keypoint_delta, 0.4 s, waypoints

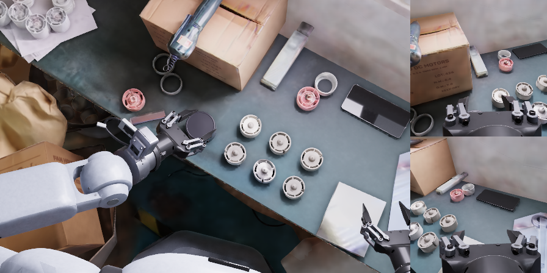R 381 1150 112, -5 59 80, 100 1 6, 79. L -2 1154 300, 63 57 53, 67 -6 -74, 61. Camera 1329, 0 97 22, 100 0 0

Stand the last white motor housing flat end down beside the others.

R500501499496499500505499500 L484496505502501496496502503
